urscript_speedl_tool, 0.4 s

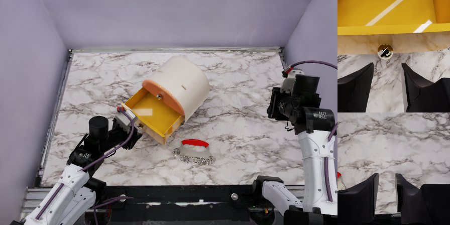R 363 716 417, 4 72 69, 100 0 -6, 26. L -125 825 388, 64 41 65, 72 -2 -69, 43. Camera 965, 0 87 49, 100 0 0

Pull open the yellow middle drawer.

speedl(in_tool([0.000, 0.000, 0.000, 0.00, 0.00, 0.00]), a=5) # right
rq_move(181) # right
speedl(in_tool([0.020, -0.003, 0.010, 0.04, 0.01, 0.01]), a=5) # left
rq_move(131) # left
